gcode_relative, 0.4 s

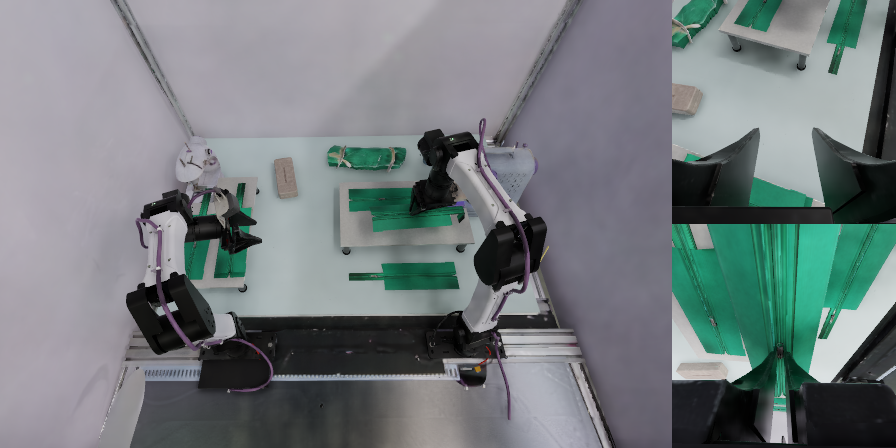R 318 -180 188, 4 0 -100, -99 -10 -3, 8. L 247 246 212, 33 -88 -35, -94 -35 1, 54. Camera -183 19 958, 51 2 -86, 0 -100 -2

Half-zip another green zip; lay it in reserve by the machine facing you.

T1 G91 G1 X4.4 Y-7.6 Z-2.0 A-0.1 B0.0 C-3.2 S1.1
